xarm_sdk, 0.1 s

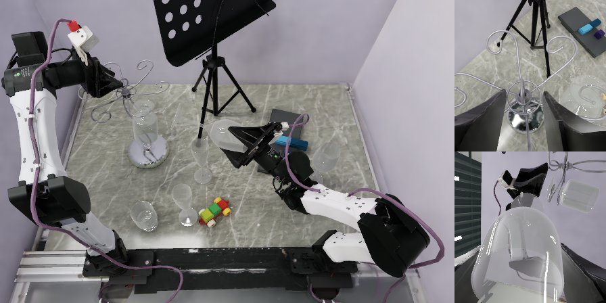R 254 -21 327, 63 72 28, 7 31 -95, 76. L 399 282 391, 60 -73 -33, -77 -64 2, 45. Camera -180 5 966, 52 -3 -85, -2 -100 2
right.set_servo_cartesian([253.5, -20.9, 327.1, -73.6, 8.2, -38.8])
right.set_gripper_position(716)
left.set_servo_cartesian([399.3, 282.4, 391.4, 176.6, -70.7, -47.1])
left.set_gripper_position(425)

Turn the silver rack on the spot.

right.set_servo_cartesian([241.5, -25.5, 333.6, -70.2, 10.6, -36.3])
right.set_gripper_position(529)
left.set_servo_cartesian([399.3, 282.3, 391.4, 176.8, -70.7, -47.3])
left.set_gripper_position(420)
